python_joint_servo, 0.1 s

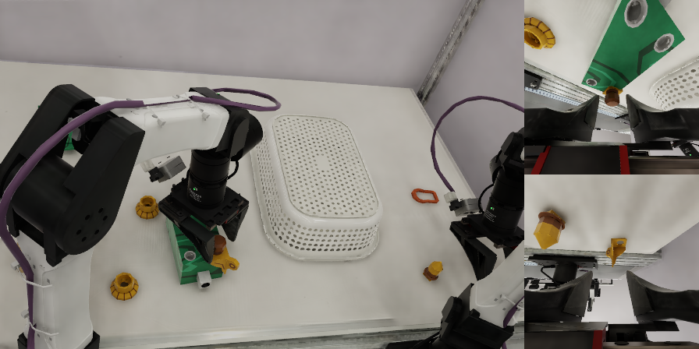R joints -31 92 56 -70 11 -35, 118 -436 71, -35 -3 -94, 10 -99 0, 69. L joints -43 98 74 -66 0 -87, 195 74 85, -3 0 -100, 70 -71 -2, 56. Camera -249 190 731, 66 -24 -71, -15 -97 19
right.servo_j([-0.546, 1.613, 0.981, -1.226, 0.196, -0.614])
right.gripper.move(0.069)
left.servo_j([-0.750, 1.719, 1.284, -1.157, 0.007, -1.525])
left.gripper.move(0.056)

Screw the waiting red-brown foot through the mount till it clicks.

right.gripper.move(0.070)
left.servo_j([-0.750, 1.676, 1.250, -1.149, -0.004, -1.692])
